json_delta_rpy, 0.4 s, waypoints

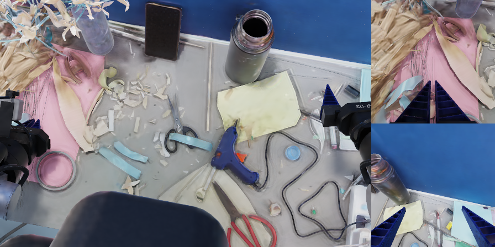R 447 -322 250, 80 20 -56, 25 -97 1, 103. L 311 315 47, 67 3 -75, 5 -100 0, 10. Camera 122 -60 1151, 22 4 -98, 18 -98 0

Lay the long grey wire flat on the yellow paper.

{"left": {"position": {"x": 5.8, "y": -0.4, "z": -42.9}, "rotation": {"roll": 0.0, "pitch": -0.1, "yaw": 0.0}}}
